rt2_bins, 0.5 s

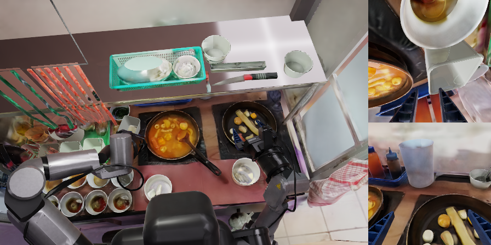R 434 -312 148, 91 27 -31, 27 -96 -5, 101. L 467 140 103, 56 1 -83, 35 90 24, 27. Camera 49 -47 1089, 41 -2 -91, -9 -100 -2

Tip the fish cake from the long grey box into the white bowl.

0 128 128 128 128 128 128 0 134 129 115 128 128 125 184
